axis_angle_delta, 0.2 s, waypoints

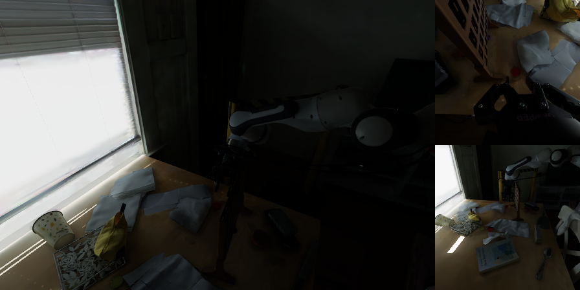R 704 117 44, -22 63 -74, 95 33 0, 50. Camera 292 589 668, 58 -61 -54, -72 -70 2

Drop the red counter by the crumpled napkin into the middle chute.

position: -0.1 1.8 0.4; rotation: 0.93 0.37 0.04 2.8; gripper: 5.0
